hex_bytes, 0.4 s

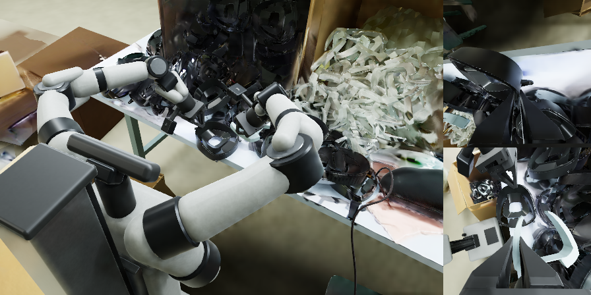R 55 723 807, -40 83 38, 72 3 70, 11. L -69 796 918, 42 90 9, -64 22 74, 10. Camera 843, 0 70 71, 100 0 0

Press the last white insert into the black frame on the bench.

8597268D07F87FC801FFF8047C380A7E38027C6FFF
